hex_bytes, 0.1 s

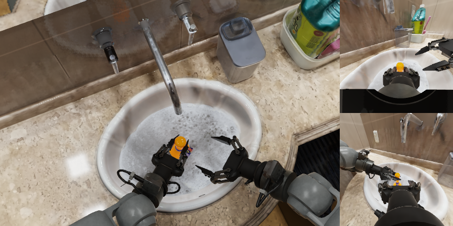R 95 1118 222, -74 53 42, 49 0 87, 89. L 35 1170 268, 40 47 78, 89 0 -46, 31. Camera 1178, 0 96 29, 100 0 0

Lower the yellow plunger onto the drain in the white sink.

8008008008008008000008068007FC800800800FFF
